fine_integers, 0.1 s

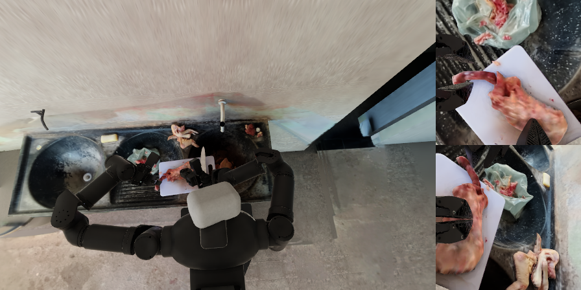R 342 178 46, 46 60 -66, 53 -78 -35, 0. L 298 326 45, 6 -10 -99, -57 -82 5, 34. Camera 59 -20 1285, 33 -2 -95, -7 -100 -1
34189,17796,4631,-23963,-5432,-8566,0,29820,32576,4493,29216,-9028,1380,3424

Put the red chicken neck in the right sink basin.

34281,17457,4261,-24073,-5419,-8554,0,30231,32044,4609,29256,-9449,1232,3800
